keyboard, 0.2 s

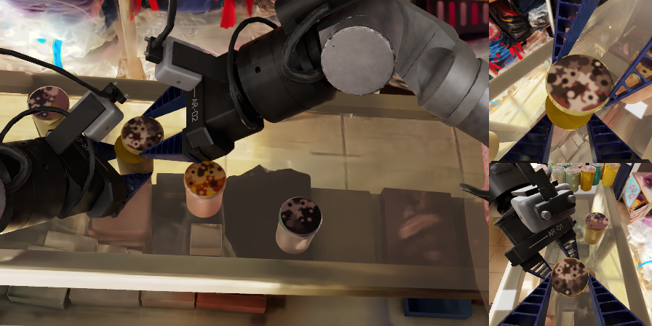R -63 650 405, -80 59 -4, -5 -1 100, 48. L -81 719 403, 58 60 55, 68 1 -73, 41. Camera 738, 7 87 49, 100 -8 0

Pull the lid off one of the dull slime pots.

R> d28 r6 w1 x43 L> x41
